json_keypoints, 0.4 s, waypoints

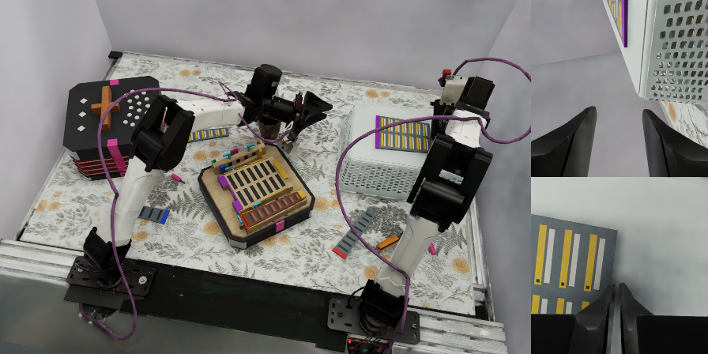R 486 -428 121, 70 9 -71, 13 -99 1, 3. L 480 -137 146, -1 -97 -24, 0 24 -97, 33. Camera -328 -114 988, 56 9 -82, 17 -98 1
{"right": {"points": [402.6, -438.7, 205.9, 485.0, -416.9, 120.7, 488.0, -439.5, 120.9]}, "left": {"points": [481.5, -20.8, 175.1, 480.2, -130.8, 120.2, 480.3, -143.7, 172.1]}}

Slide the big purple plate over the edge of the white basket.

{"right": {"points": [398.1, -411.9, 207.0, 480.3, -389.7, 121.7, 483.3, -412.0, 121.8]}, "left": {"points": [482.5, -19.4, 176.0, 482.0, -129.3, 120.6, 482.1, -142.4, 173.3]}}
